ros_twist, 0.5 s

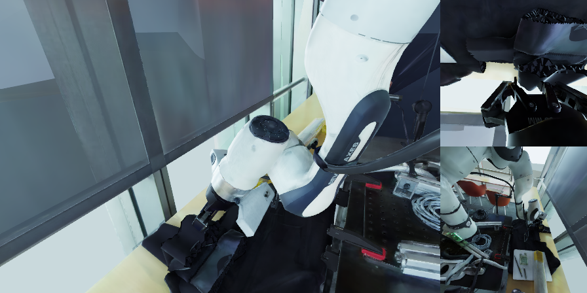R 645 251 103, 55 2 -83, -10 99 -4, 53. Camera 318 568 515, 56 -72 -41, -81 -58 -9

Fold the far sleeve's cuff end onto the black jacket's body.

twist: {linear: {x: 0.101, y: 0.020, z: -0.001}, angular: {x: -0.02, y: 0.17, z: 0.01}}
gripper: {position: 0.052}
